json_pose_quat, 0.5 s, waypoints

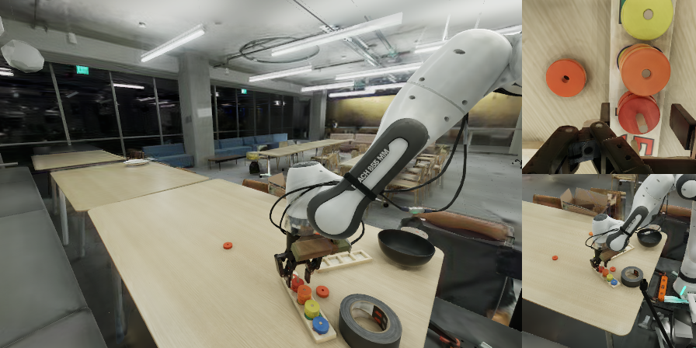R 484 129 39, 0 0 -100, 48 88 0, 53. Camera 201 562 488, 68 -69 -25, -71 -70 -1
{"arm": {"position": [0.484, 0.129, 0.039], "rotation": [0.001, -0.248, -0.969, -0.002], "gripper": 0.053}}

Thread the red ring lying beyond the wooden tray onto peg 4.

{"arm": {"position": [0.509, 0.067, 0.099], "rotation": [0.000, -0.243, -0.970, -0.002], "gripper": 0.052}}
